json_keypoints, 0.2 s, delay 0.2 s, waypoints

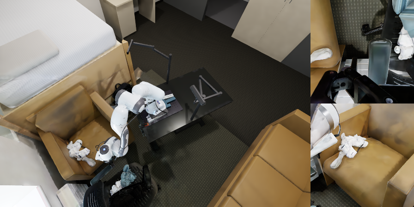R 582 322 284, 17 4 -98, -26 97 0, 79. Camera 300 683 1691, -22 -45 -86, -90 44 0
{"arm": {"points": [561.4, 317.6, 402.0, 594.7, 274.5, 284.0, 568.7, 370.4, 283.6]}}

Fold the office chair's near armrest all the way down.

{"arm": {"points": [515.3, 253.7, 469.6, 548.8, 210.6, 351.8, 522.7, 306.3, 351.1]}}
